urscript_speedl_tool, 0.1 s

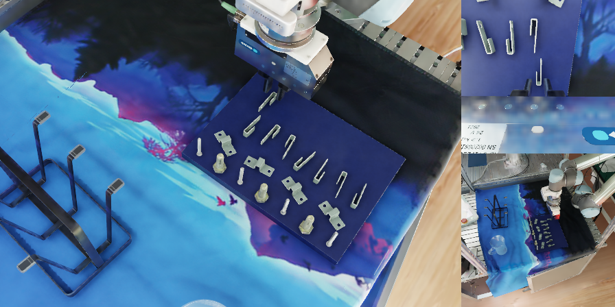R 112 678 509, 0 100 0, -80 0 60, 18. Camera 725, 5 87 49, 100 -5 0

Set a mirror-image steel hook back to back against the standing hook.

speedl(in_tool([0.087, -0.107, -0.007, 0.00, 0.01, -0.21]), a=5)
rq_move(210)
